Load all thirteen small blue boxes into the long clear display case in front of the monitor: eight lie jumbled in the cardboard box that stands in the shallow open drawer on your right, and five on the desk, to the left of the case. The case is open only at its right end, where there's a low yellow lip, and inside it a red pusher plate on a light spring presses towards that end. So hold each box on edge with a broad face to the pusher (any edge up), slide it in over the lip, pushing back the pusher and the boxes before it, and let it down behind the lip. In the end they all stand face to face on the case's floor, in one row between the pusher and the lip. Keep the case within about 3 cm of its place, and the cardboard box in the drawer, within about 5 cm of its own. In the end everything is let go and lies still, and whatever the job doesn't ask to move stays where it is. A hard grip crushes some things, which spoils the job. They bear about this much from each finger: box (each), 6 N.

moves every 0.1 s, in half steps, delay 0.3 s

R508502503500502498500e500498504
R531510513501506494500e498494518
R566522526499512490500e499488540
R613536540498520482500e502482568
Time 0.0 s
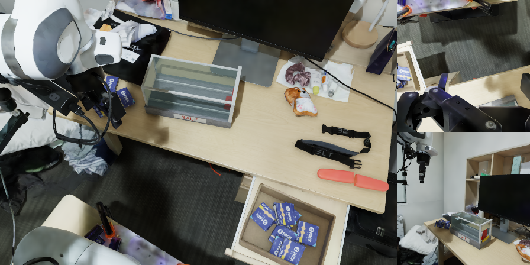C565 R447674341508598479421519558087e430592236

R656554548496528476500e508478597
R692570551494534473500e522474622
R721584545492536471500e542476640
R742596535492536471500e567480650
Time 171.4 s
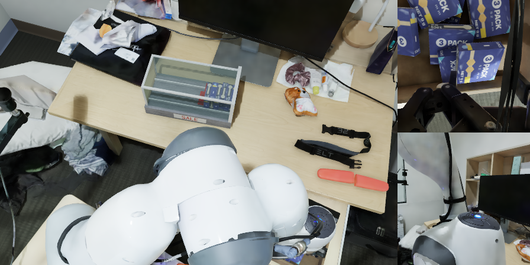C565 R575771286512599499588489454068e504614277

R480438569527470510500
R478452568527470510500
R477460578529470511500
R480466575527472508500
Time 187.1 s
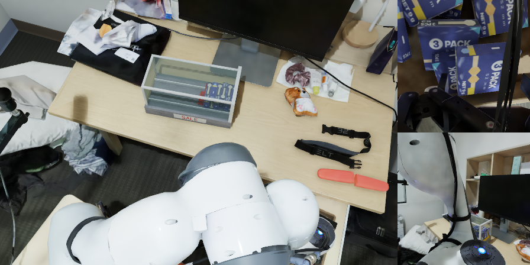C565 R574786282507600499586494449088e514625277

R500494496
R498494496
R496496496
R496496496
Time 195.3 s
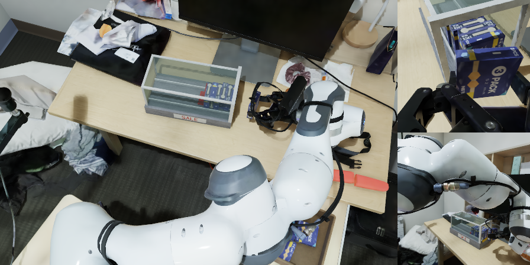C565 R544751398423547543551505586068e523666289

R498512528514500501500
R496506524514502501500
R496504522512502501500
R496504520512502501500e493510509
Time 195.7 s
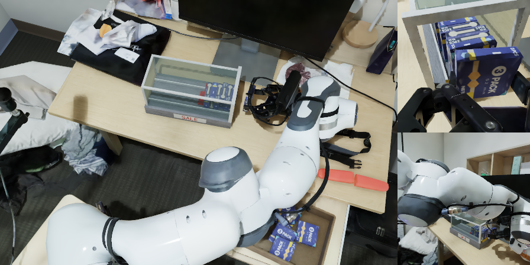C565 R542755404421545542548503588068e519676297

R494506520510502501500
R494506520510502501500
R494506520510502501500
R501502516510504501500
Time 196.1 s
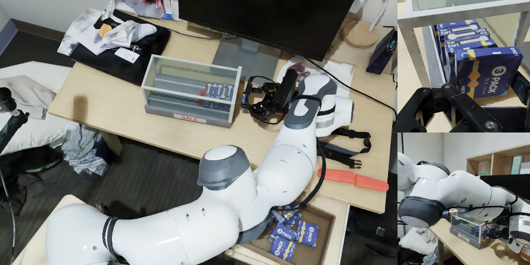C565 R540756406420544541546501589068e518677299

R507502515510504501500
R511500511510506501500
R511500509510506501500
R511500509510506501500
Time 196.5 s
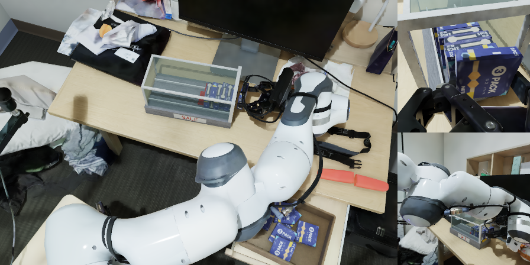C565 R537756407419544540545501589068e517678300

R511500509510506503500
R511502509508506501500
R509504507506506501500
R507504507
R504504504
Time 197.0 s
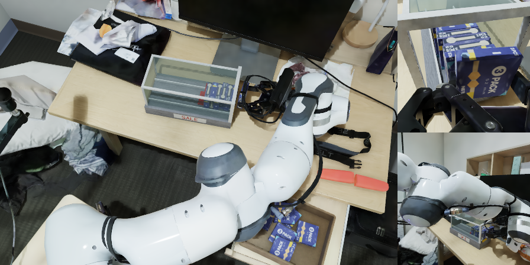C565 R538756408419542542546499589068e517678300

hold
hold
hold
hold
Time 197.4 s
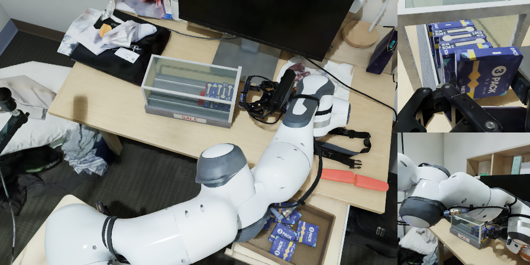C565 R539756408420541544547497588069e517678299

hold
hold
hold
R498498500
R498496500
R498498500
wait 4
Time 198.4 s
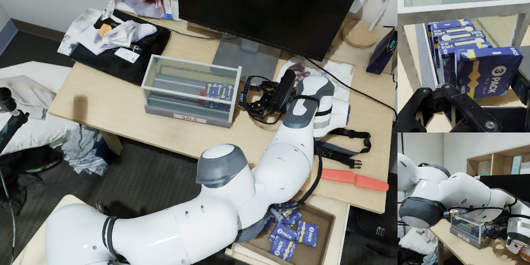C565 R539756409420541544548497588069e517678299

R482502502498492500500
R465506505498488500500
R461508507498486500500
R457508504498484498500
R460508501498484498500
R464508495498484498500
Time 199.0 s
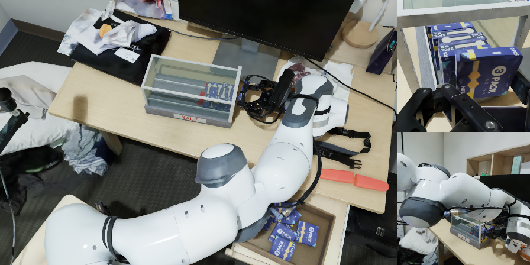C565 R536756410419540543546497589069e517678300

R472506494498486500500
R475506490498486500500
R475504486498486500500
R475506484498484500500
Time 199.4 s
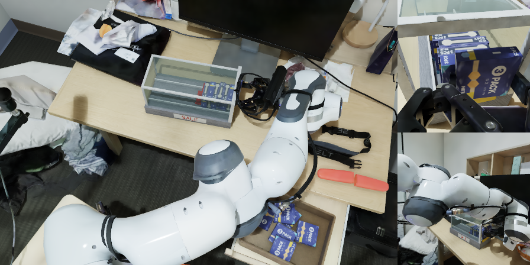C565 R532757411418541540542497591069e516679302

R473506484498484500500e486502521
R475506484498484500500e486500521
R483504488498488498500
R491500491496490498500
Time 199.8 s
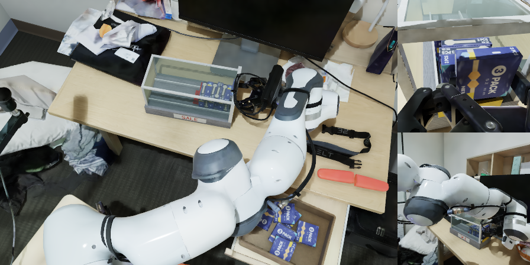C565 R529757410416540536538497592069e515679303

R495496492496492498500
R497494490496492498500
R497494490496492498500
R497494494498494498500
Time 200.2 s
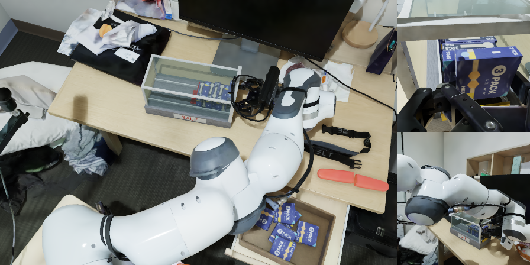C565 R527758410415540535537497593069e515679304

R498494498
hold
hold
hold
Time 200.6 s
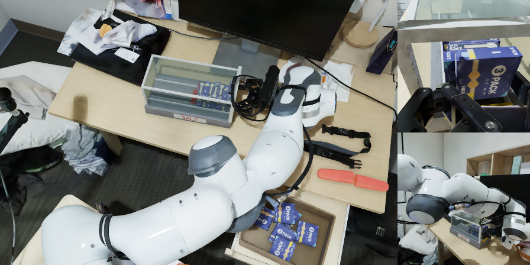C565 R527758409415541532534497594069e514679305

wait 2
R498510498
R498516498
R498522498
R498524500
R498526498
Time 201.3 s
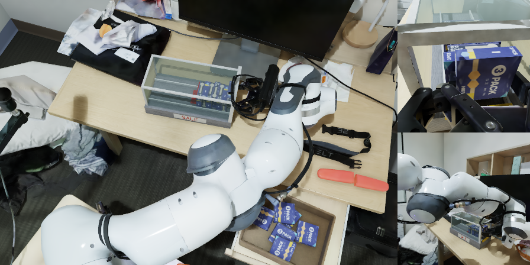C565 R527757409415542531533497594069e514678305

R500528498
R500528498
R500522500e496514504
R500518502e496510504
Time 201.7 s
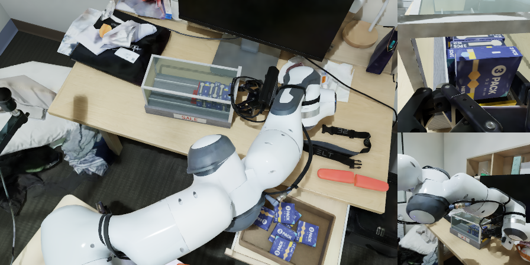C565 R527759408415542531533498594069e514679305

R500516502
R500512504
R500510504
R499510506
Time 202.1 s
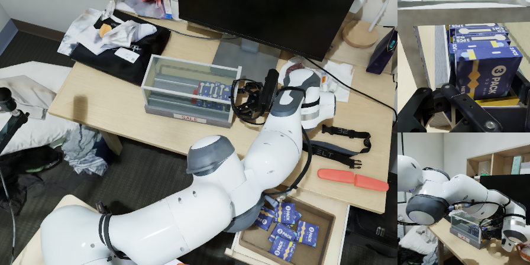C565 R527761407414541531533497594069e514680305

R499510506
R500508504e500504500
R500506504e500502498
R500504502
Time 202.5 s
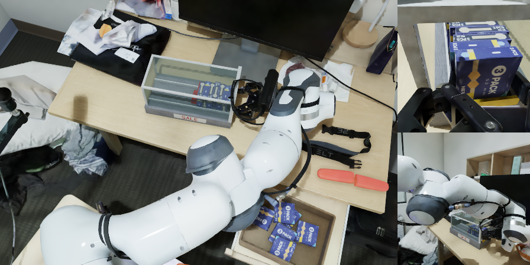C565 R527761407415542531533497594069e513681306

Re502494496
hold
hold
hold
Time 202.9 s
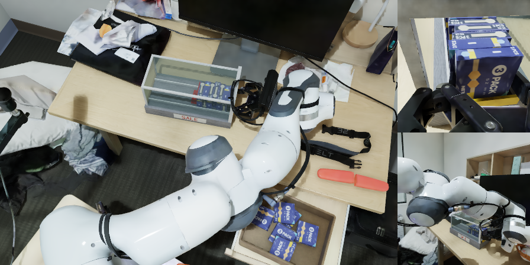C565 R527762407414541531533497594069e513682306

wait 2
R506498503500502500506
R510498503500502500506
R520496500500506500500
R529492494500508500500
R548482484498512500500
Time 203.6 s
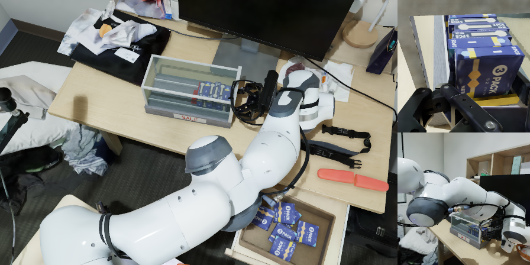C565 R527762407415541532534497594075e513682306

R566472476498516500500
R579460465492518499513
R584448459486516497513
R584440457482514496510
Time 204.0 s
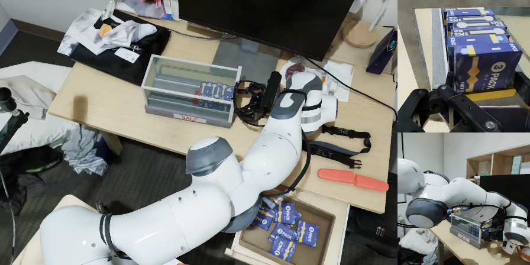C565 R531762407416541534536497593075e513683305

R555450467484508497500
R552444450474510494500e525408470
R554438432467512491500
R550440412463518491500
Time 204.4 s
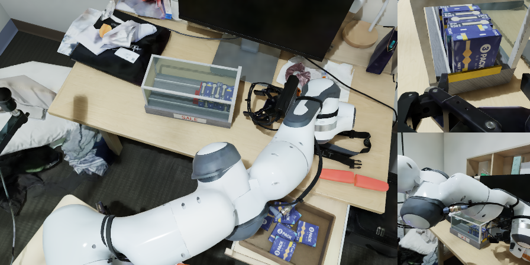C565 R544756402420544541545499589088e517679301

R543444395463524489500
R527456392465526491500
R512470381465528491500
R501478376463528491500
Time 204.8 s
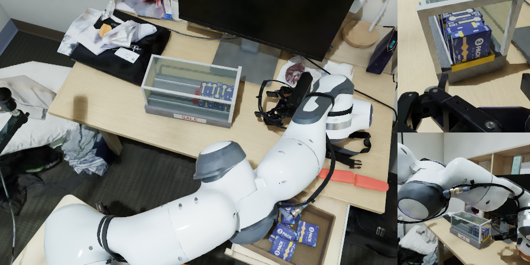C565 R554750396425552541552507585088e519668296

R494482379465526491500
R491480377465528491500
R491480377465530491500
R490480383467528491500
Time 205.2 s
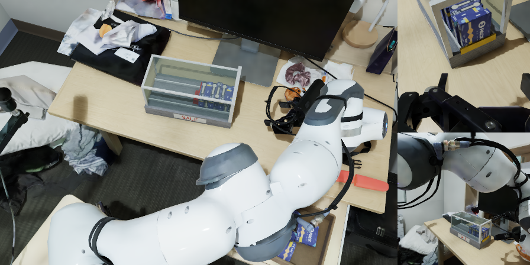C565 R559747384432560543561514578088e521652288

R490480381467530489500
R490480381467530489500e448380451
R490482387467530489500e448390455
R488482383467530487500
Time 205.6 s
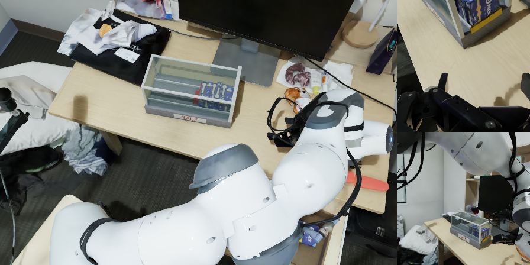C565 R561746370440568542571521567088e519638282

R488486379465528487500
R488486383467526487500
R488486381465526487500
R488486379465528485500
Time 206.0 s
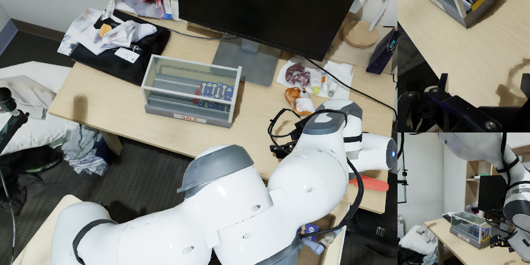C565 R563746356450576541582526552088e514626276

R488488385467526487500
R488488383467526487500
R488490381467528487500
R490492387467526485500
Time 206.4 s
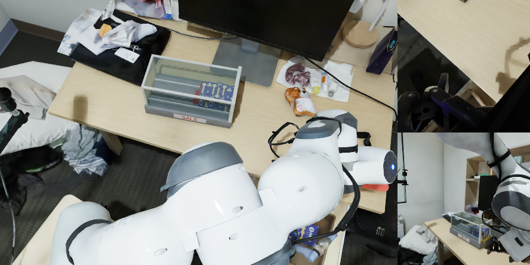C565 R565746343457583537588528539088e509618274

R488494385467526485500
R488498385467528485500
R487498392469526487500
R487504394469526487500
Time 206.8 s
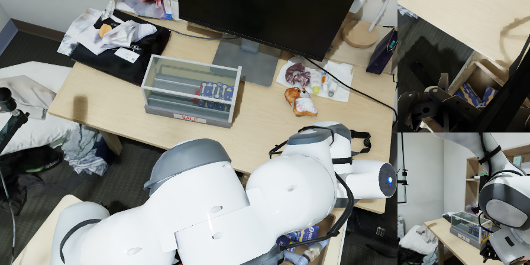C565 R566746327467590529594528521088e503611272

R489508395467528487500
R490510403469526487500
R490518405469526485500
R490524405469526485500
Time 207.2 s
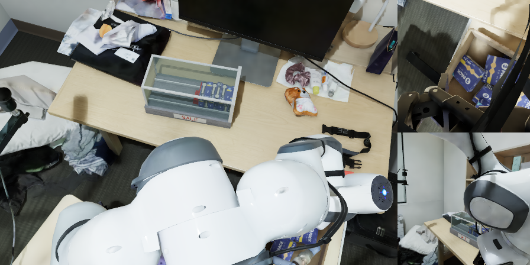C565 R568749313474594521597525505088e500608271

R490524411471524487500e484486495
R489534417471526487500e492494499
R493544423471528485500
R494550431473526486500
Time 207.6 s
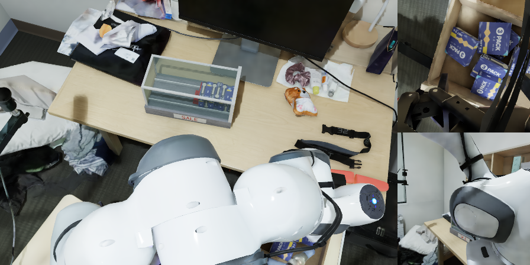C565 R568754300481598510597520489088e499607272

R493566443475524488500
R494576453475524488500
R495576461477522490500
R496558474481516490500
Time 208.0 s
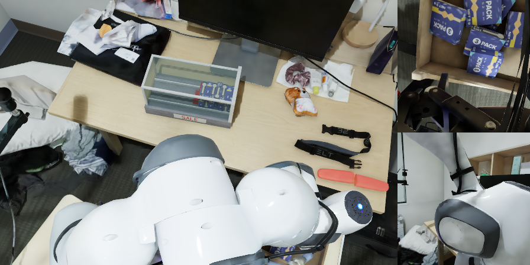C565 R569761289487599499596512474088e501609273

R500550482487512493500
R503540486491508493500
R507534489493506493500
R507530489494504495500
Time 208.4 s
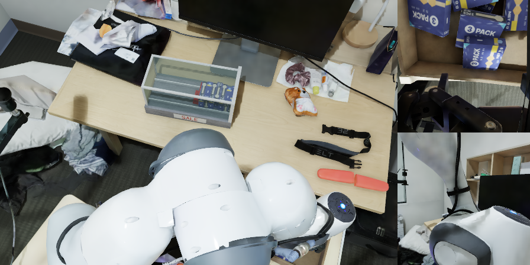C565 R567771285490599491593506465088e505614277

R505526490494504495500
R505520492496502496500
R505518494
R504516496
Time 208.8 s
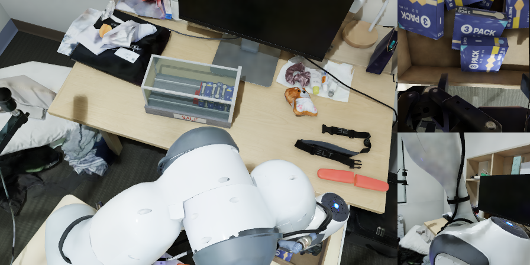C565 R568776284491599488592504462088e507618280

R502516496
R502518496
R502512496
R502508496
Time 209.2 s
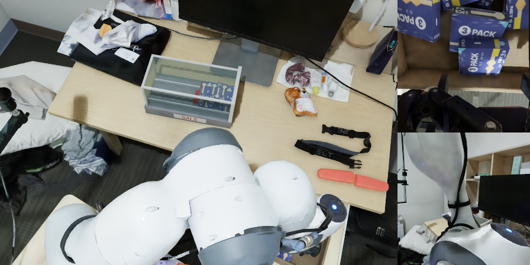C565 R568779284491599488592504461088e509620281

R502502496
hold
hold
hold
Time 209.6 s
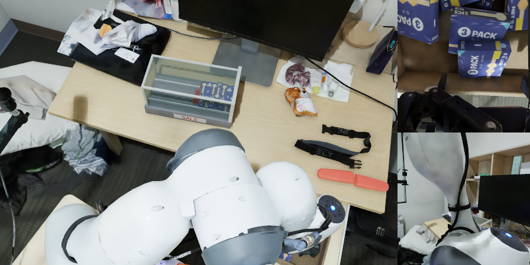C565 R568781284491599488592504461088e510621281

hold
hold
R496498500
R494500499
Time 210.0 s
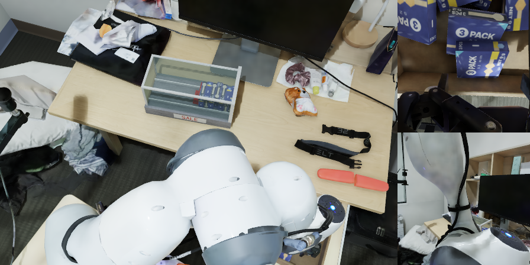C565 R569781283492599487592502461088e510622281

R494498499
R496498500
hold
hold
